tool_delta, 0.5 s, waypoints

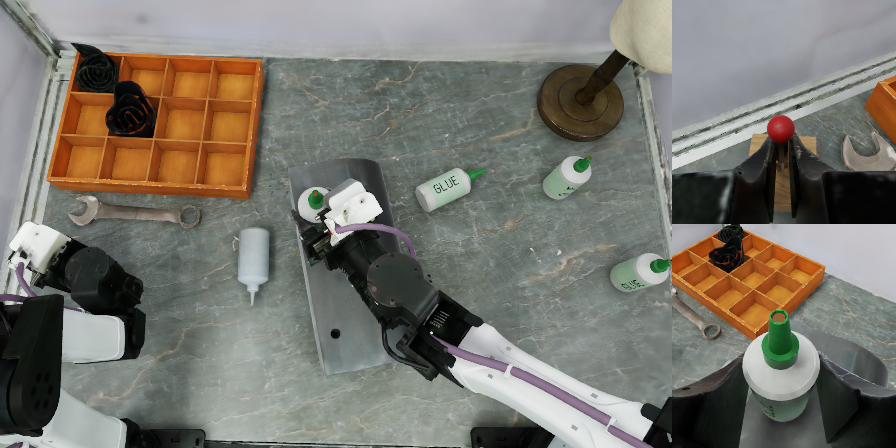R -30 645 222, -57 10 81, 82 -1 58, 50. L -476 790 193, -90 9 43, 43 1 90, 9. Camera 866, 0 96 29, 100 0 0

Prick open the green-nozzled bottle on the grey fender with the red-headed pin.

R500500500500500500458 L587505484495500501491
